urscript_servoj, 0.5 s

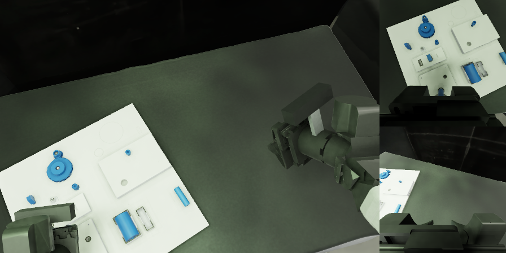R joints -13 73 49 -21 -25 -23, 331 -268 134, 72 27 -64, 35 -94 0, 48. L joints -9 69 40 -36 0 0, 229 213 62, 42 -6 -91, -16 -99 0, 13. Camera 140 -7 754, 41 -12 -90, -29 -96 0
servoj([-0.2267, 1.2696, 0.8548, -0.3730, -0.4372, -0.3949]) # right
rq_move(90) # right
servoj([-0.1598, 1.2021, 0.7053, -0.6368, 0.0013, 0.0039]) # left
rq_move(211) # left

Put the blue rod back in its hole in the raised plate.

rq_move(91) # right
servoj([-0.2121, 1.1183, 0.8097, -0.7102, -0.0100, -0.0137]) # left
rq_move(255) # left
